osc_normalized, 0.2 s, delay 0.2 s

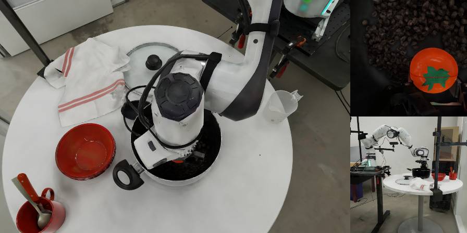R 692 84 51, -1 -1 -100, -52 85 0, 54. Camera 819 209 663, -31 -33 -89, -73 69 0

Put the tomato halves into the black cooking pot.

[-0.001, 0.001, -0.004, 0.000, 0.000, 0.000, 0.70]
